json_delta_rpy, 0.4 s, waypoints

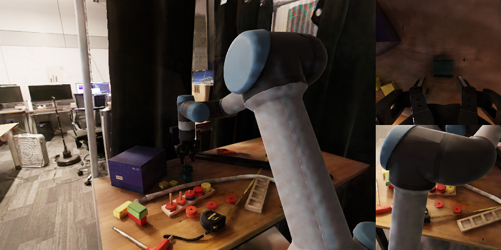R 672 -40 64, -1 0 -100, 3 -100 0, 48. Camera -8 447 444, 79 -57 -24, -59 -81 -3

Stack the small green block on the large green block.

{"arm": {"position": {"x": -49.3, "y": 6.1, "z": 57.0}, "rotation": {"roll": -0.1, "pitch": -0.4, "yaw": 0.0}}}
